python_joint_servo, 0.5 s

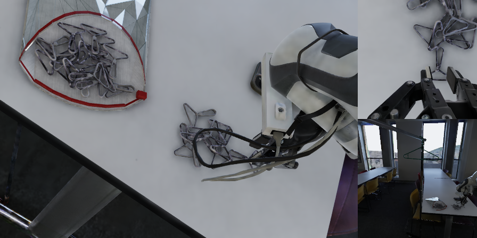R joints -18 46 -18 -93 19 135 66, 563 -379 42, -2 2 -100, 94 -35 -3, 29. Camera 302 210 696, 38 -52 -76, -22 -85 47
arm.servo_j([-0.322, 0.800, -0.310, -1.628, 0.330, 2.349, 1.144])
arm.gripper.move(0.029)

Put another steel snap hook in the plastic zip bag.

arm.servo_j([-0.315, 0.836, -0.302, -1.634, 0.354, 2.418, 1.158])
arm.gripper.move(0.028)
